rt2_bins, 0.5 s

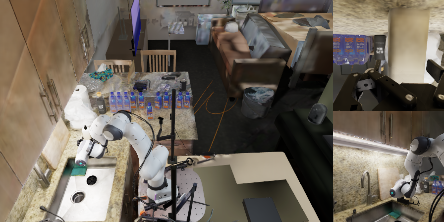R 521 -468 236, 4 -97 -23, 100 4 -2, 79. Camera 17 964 1626, -7 -77 -63, -100 10 0

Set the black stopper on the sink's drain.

0 128 128 129 128 128 128 1
